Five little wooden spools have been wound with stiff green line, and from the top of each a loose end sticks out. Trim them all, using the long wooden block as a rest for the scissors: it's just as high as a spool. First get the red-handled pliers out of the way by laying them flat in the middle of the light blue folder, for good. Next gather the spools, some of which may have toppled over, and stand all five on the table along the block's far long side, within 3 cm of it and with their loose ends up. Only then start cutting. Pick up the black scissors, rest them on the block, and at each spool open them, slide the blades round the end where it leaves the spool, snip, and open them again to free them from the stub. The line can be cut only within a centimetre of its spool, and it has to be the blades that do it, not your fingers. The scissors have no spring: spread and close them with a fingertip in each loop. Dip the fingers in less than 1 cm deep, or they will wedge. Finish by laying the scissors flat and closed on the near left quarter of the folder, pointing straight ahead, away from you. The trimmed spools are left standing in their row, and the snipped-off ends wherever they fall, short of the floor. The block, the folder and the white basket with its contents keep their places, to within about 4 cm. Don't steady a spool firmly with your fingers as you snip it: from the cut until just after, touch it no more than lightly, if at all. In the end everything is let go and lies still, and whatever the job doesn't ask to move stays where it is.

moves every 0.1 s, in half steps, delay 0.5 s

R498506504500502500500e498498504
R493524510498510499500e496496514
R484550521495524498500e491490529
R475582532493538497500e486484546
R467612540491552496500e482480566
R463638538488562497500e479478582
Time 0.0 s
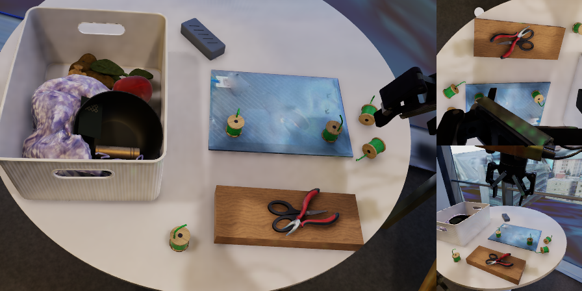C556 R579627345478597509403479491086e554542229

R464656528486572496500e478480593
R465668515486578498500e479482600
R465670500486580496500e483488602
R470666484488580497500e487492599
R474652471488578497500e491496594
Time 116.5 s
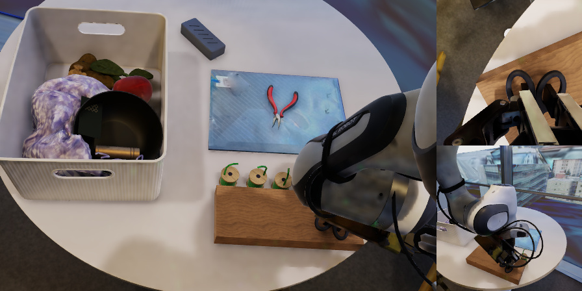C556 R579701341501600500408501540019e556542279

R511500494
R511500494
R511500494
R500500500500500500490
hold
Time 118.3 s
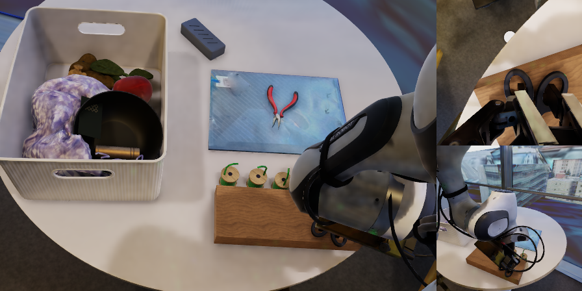C556 R579704340500600499406501535027e558544283

R503510497
R503512497500500500508
R503516497500500500508
R502518496500500500514
R499520497500500500508
R499520497500500500514
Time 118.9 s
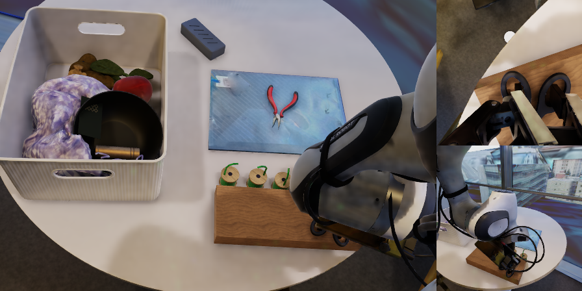C556 R579705340500600499407501536034e558544283

R496520494497500501508
R496522494497500501515
R496522489497498501509
R496524489497498501515
R493524486497498503508
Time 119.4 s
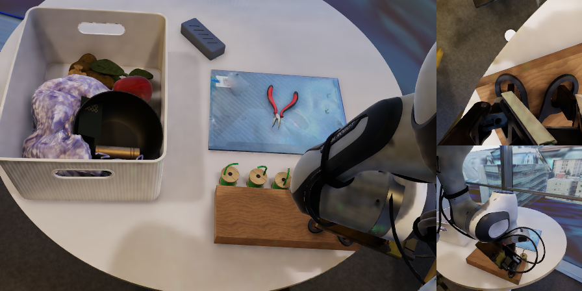C556 R580705340501600500407501536053e559545284

R493520486497500503506
R492514483
R490498483
R490482483
R490472483
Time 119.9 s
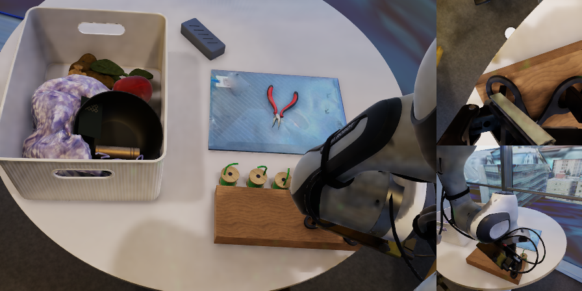C556 R581706342501600501407501536071e559545285

R490462483
R501466492
R510470502499498502500
R514474504
R515480505
R516486503
R516490503
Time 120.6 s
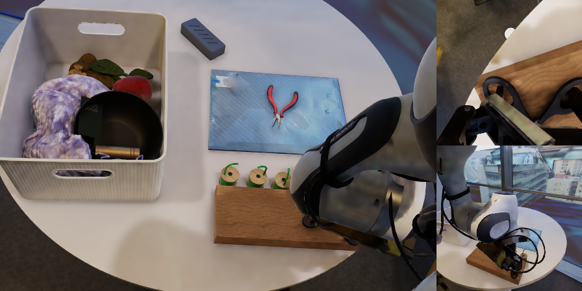C556 R580706341501600500407501535072e559545285

R515492500
R515494500
R515496500
R514496502
R512494497
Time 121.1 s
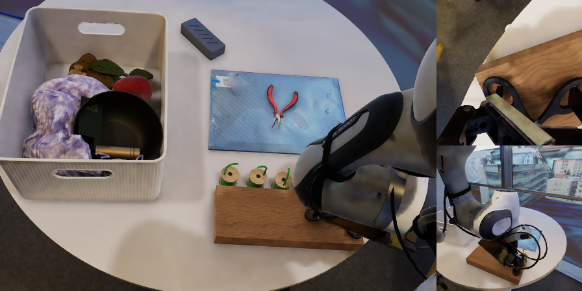C556 R582704345502600501407501536072e559545285

R510492493
R509488491
R509486489
R508486488
R508486488
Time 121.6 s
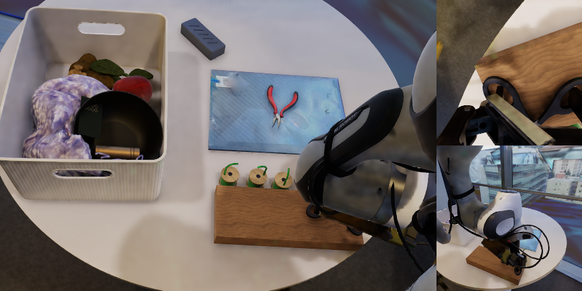C556 R583706347502600501407501536072e560546287

R507486490
R502486490
R498488495
R495488498
R494492499
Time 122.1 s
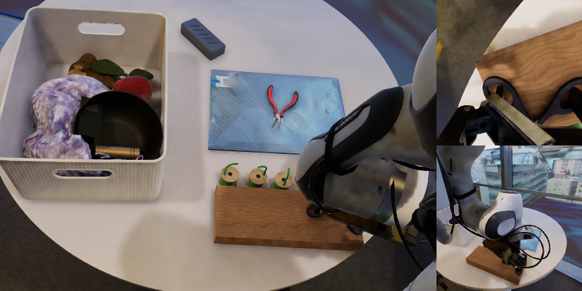C556 R584706347501600501406501535072e560546288

R495496498
R495500496
R498502495
hold
hold
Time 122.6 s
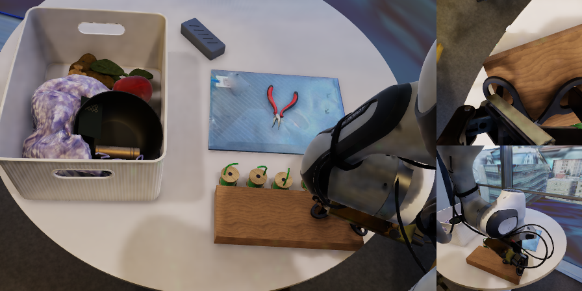C556 R584704346500600500406500535072e560546286

hold
hold
hold
R500504504
R499508508
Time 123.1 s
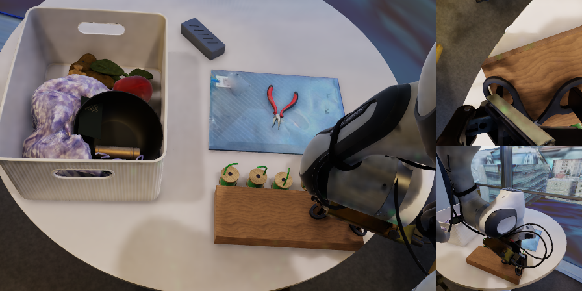C556 R584704345500600499406500535072e560546286

R499508508
R499508508
R499508508
R499508508
R499508508
R499508506
R499508506
R498506504
R500504504
R500502504
R503500503
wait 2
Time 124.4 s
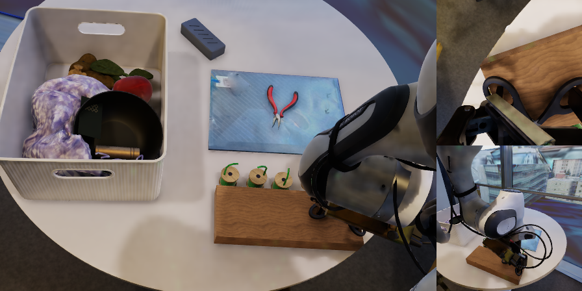C556 R583705346500600500406500534072e560546286

hold
hold
hold
hold
R501498498500500500489
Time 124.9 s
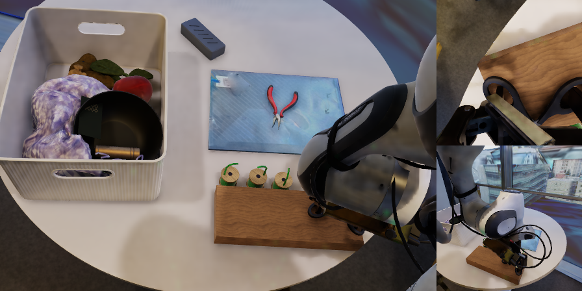C556 R583705347500600500406500535072e560546287

R501498498500500500489
R501496498500500500480
R499494497500500500489
R499494497500500500480
R498496495499500502489
R498496495499500502460
R498496495499500502460
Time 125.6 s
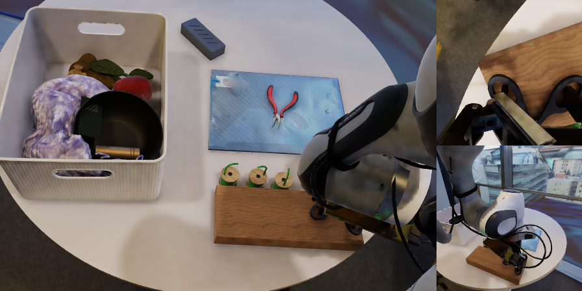C556 R584705347500600500406500535060e560546287

R499498493499500502460
R495494491497500501467
R495494491497500501467
R495494491497500501467
R495494491
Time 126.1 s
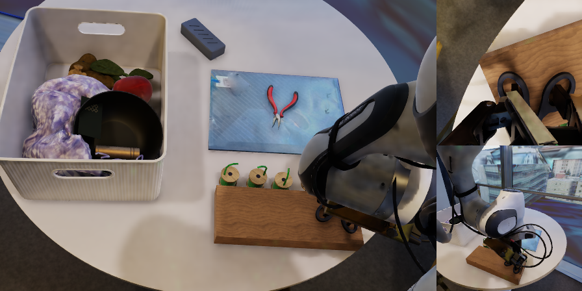C556 R584705347501600501406500535034e560546287

R495494491
R495494491
R495494491
R497494492
R498494495
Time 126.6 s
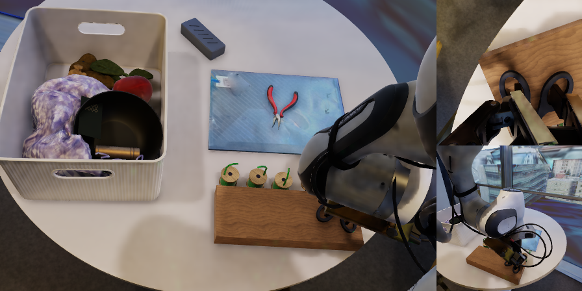C556 R584705347501600501406500535034e560546287

R499494497
R498496499
hold
hold
hold
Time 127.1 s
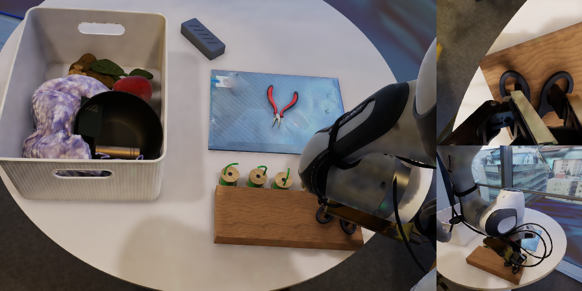C556 R584704346500600499406500535034e560546286

hold
hold
R501508503
R501516503
R501518503
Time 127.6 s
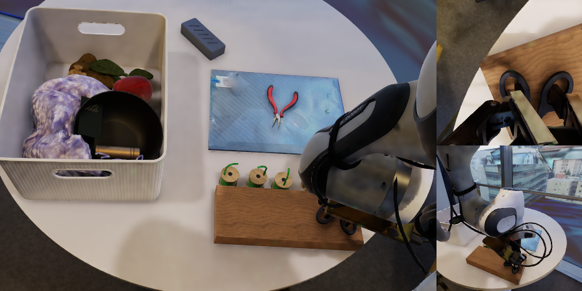C556 R583704346500600500406500535034e560545285

R501518503
R500518504502500501514
R502516505502500501506
R501520507503500499506
R503524508
R503528508503500499508
R503530508503500499508
R503530508503500499515
R503530508503500499508
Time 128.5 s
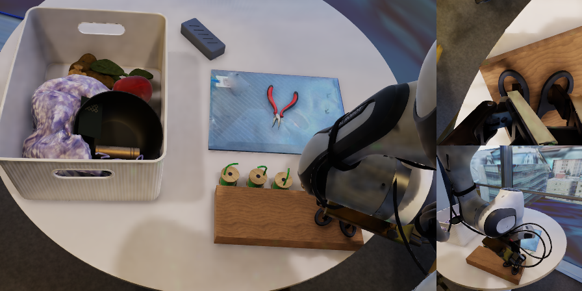C556 R583704345500600499406500535040e560545286

R503530508502500501515
R502532505500500500508
R502534505500500500515
R502534505500500500508
R502530505500500500507
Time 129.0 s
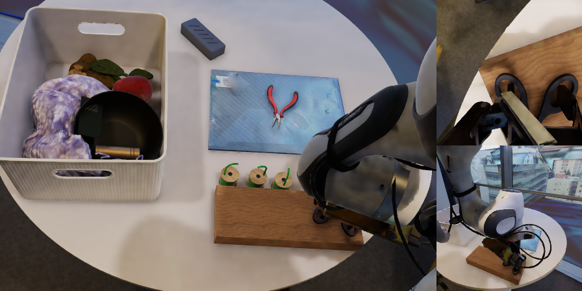C556 R583705346500600500406500535056e560546286

R502522505
R502508505
R502494505
R502484505
R502474505
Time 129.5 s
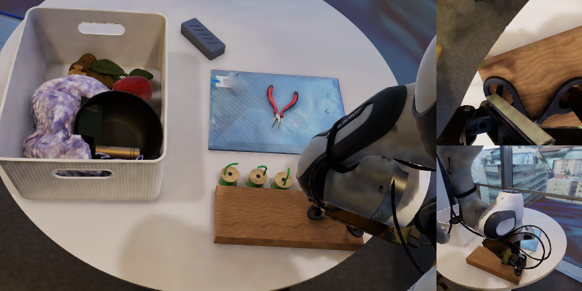C556 R583706346500600500406500535072e560546287

R495474491500496500500
R488480477
R474490471500480500500
R464496469499466502500
R459502479500452500500
R461504489500446500500
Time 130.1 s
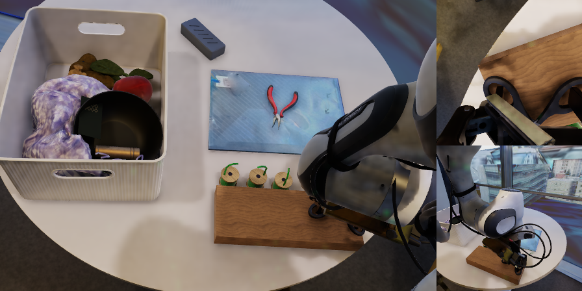C556 R583703346500600500406500535072e559545285

R470508504503454499500
R480510515503462499500
R493508516503474499500
R499510522503482497500
R506514525503488497500
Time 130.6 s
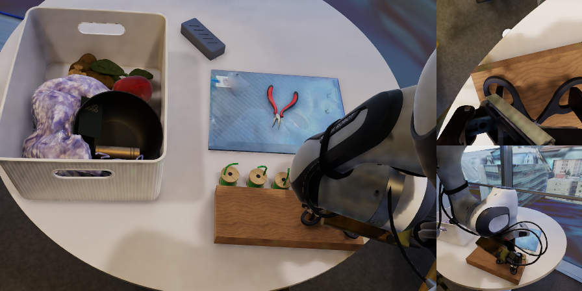C556 R577702342499600499402500518072e557543281

R507516529503490499500
R509518535504494500500
R508520536503494499500
R507522534503494499500
R507522529503494499500
